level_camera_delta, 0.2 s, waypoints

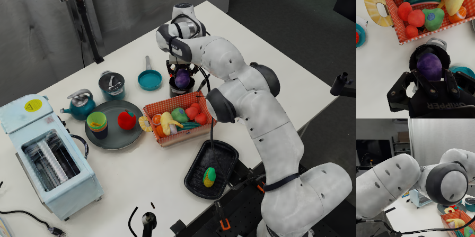R 17 1139 990, 0 98 -21, -100 -1 -5, 57. Camera 1233, 0 83 56, 100 0 0

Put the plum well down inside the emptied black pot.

R493528496499503505460
